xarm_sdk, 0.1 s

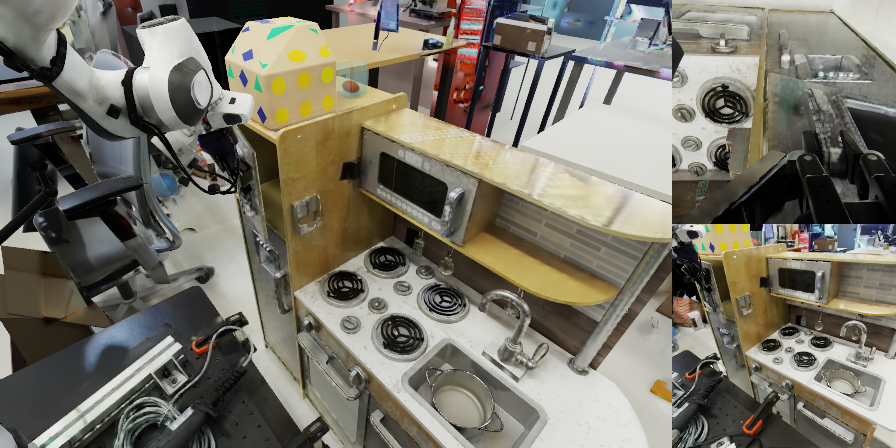R 477 341 334, 26 7 -96, -11 99 4, 23. Camera 228 -339 761, 47 64 -61, 80 -59 0
arm.set_servo_cartesian([477.0, 340.7, 333.7, 177.7, 15.5, -174.1])
arm.set_gripper_position(222)

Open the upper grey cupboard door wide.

arm.set_servo_cartesian([434.4, 349.9, 332.6, 177.0, 13.0, -173.7])
arm.set_gripper_position(0)
